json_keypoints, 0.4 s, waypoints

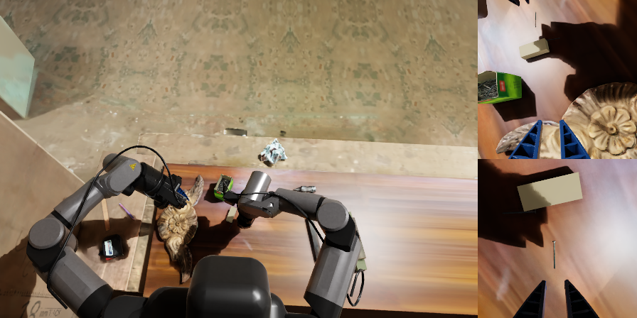R 360 -84 100, -5 2 -100, 88 -46 -5, 16. L 389 154 202, -9 -59 -80, -86 46 -24, 15. Camera 53 -37 1326, 41 1 -91, 6 -100 2
{"right": {"points": [365.6, -85.9, 219.5, 343.8, -75.3, 100.6, 376.0, -92.2, 98.8]}, "left": {"points": [400.0, 224.6, 297.9, 373.8, 161.5, 197.7, 403.8, 145.6, 206.0]}}

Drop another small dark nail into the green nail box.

{"right": {"points": [366.9, -78.7, 215.3, 344.9, -69.7, 96.3, 376.3, -86.4, 94.6]}, "left": {"points": [372.8, 295.8, 302.7, 336.3, 209.2, 226.1, 371.0, 201.5, 226.4]}}
